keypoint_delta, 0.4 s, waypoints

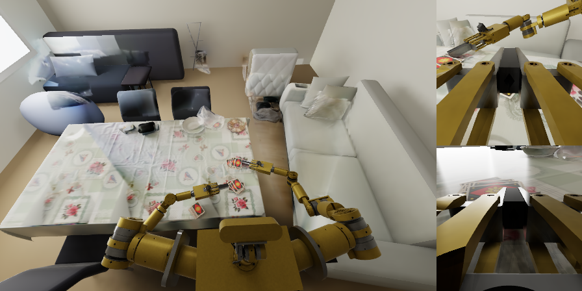R 189 1186 756, -86 24 44, 46 1 89, 0. L 40 1110 516, 95 13 29, 30 -1 -95, 0. Camera 1201, -1 79 62, 100 1 0

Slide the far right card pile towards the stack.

R496500501499500499499499499 L500500500
